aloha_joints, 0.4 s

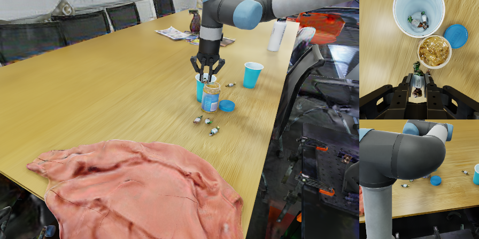R joints -192 -70 93 -112 -90 51, 621 4 171, 0 0 -100, -89 -46 0, 18. Camera 253 687 536, 46 -66 -60, -80 -60 4
[-3.353, -1.222, 1.615, -1.959, -1.571, 0.882, 0.21]

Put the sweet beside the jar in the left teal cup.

[-3.484, -1.081, 1.418, -1.906, -1.572, 0.753, 0.00]
